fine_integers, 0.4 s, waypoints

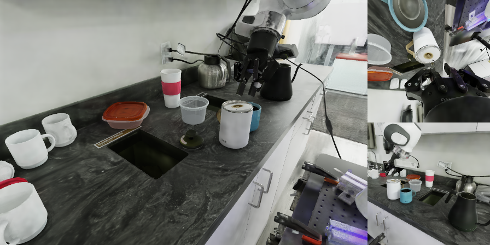R 388 30 180, -6 59 -80, -95 21 23, 37. Camera 165 555 385, 58 -66 -48, -76 -65 -2
38783,3050,17966,-16184,21787,7726,3690

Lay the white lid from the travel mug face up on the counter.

38628,3252,14021,-16037,21809,7462,3723
